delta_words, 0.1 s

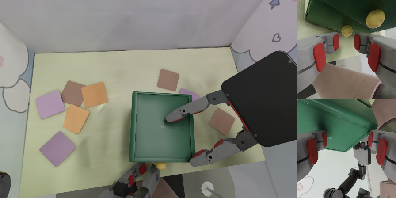R 139 382 5, -58 75 -33, 43 -6 -90, 106. L 75 573 -96, 59 67 45, 76 -65 -3, 42. Camera 629, 11 95 28, 99 -12 0

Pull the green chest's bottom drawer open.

R close 1 L right 2 down 1 away 2 tipaway 0 close 1
